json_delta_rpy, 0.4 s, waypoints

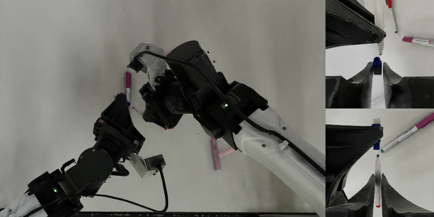R 269 21 120, 10 74 -66, 78 -47 -41, 8. L 288 74 119, 78 -47 -40, -32 25 -91, 12. Camera 163 -14 736, 18 0 -98, 1 -100 0

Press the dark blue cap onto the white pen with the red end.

{"right": {"position": {"x": -0.2, "y": 0.2, "z": -0.2}, "rotation": {"roll": 0.0, "pitch": -0.4, "yaw": 0.2}, "grip": 0.00}, "left": {"position": {"x": -3.0, "y": -2.7, "z": -8.7}, "rotation": {"roll": 1.2, "pitch": 1.0, "yaw": -0.7}, "grip": 0.00}}
